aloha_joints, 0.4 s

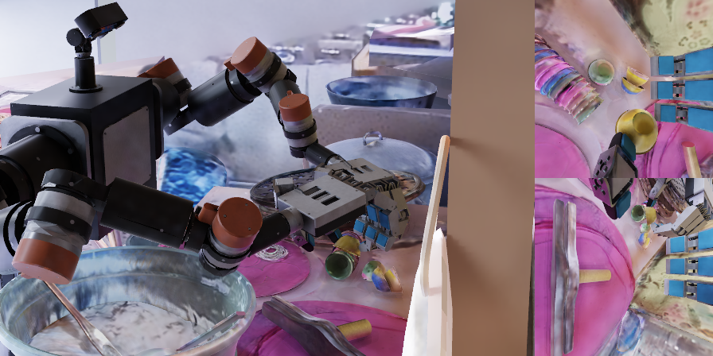R joints -152 -59 -52 66 -104 -46 55, 588 -215 211, 4 31 -95, -94 -32 -14, 72, tips -100 -54 143, -121 -143 145, -93 -159 142, -65 -173 138. L joints -34 103 -154 64 -30 -21 75, 585 8 120, 1 -1 -100, 97 -22 2, 36, tips -101 63 137, -101 118 137, -69 125 130, -41 137 124. Camera 894 -1679 825, -27 91 -32, 96 28 0
[-0.587, 1.793, -2.689, 1.112, -0.532, -0.371, 1.305, 0.25, -0.101, 0.063, 0.137, -0.101, 0.118, 0.137, -0.069, 0.125, 0.130, -0.041, 0.137, 0.124, -2.649, -1.037, -0.905, 1.156, -1.816, -0.803, 0.957, 0.51, -0.100, -0.054, 0.143, -0.121, -0.143, 0.145, -0.093, -0.159, 0.142, -0.065, -0.173, 0.138]

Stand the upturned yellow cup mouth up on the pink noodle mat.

[-0.669, 1.782, -2.695, 1.190, -0.811, -0.598, 1.134, 0.25, -0.100, 0.062, 0.138, -0.101, 0.118, 0.137, -0.069, 0.125, 0.130, -0.041, 0.137, 0.124, -2.757, -1.157, -0.779, 1.257, -1.262, -0.746, 0.679, 0.51, -0.100, -0.054, 0.143, -0.121, -0.143, 0.145, -0.093, -0.159, 0.142, -0.065, -0.173, 0.138]
